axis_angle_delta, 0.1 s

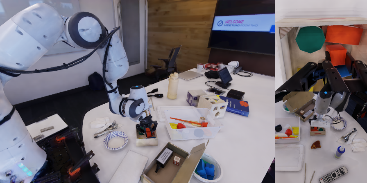R 586 -85 34, 15 -13 -98, 76 -61 20, 30. Camera 122 -526 670, 58 68 -46, 76 -65 -1

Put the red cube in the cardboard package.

position: -0.2 0.1 1.7; rotation: 0.82 -0.58 0.02 0.4; gripper: 0.0
